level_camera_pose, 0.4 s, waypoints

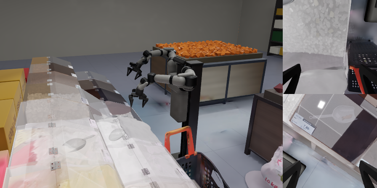R -89 621 2160, -51 77 -39, -78 -21 59, 90. L -32 716 1708, -16 98 -6, 93 17 33, 89. Base. Camera 778, 0 34 94, 100 0 0
R478655790449577461422479559090 L492679677484598494593517533089 B500500500

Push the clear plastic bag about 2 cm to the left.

R478655790449577461422479559089 B518491501
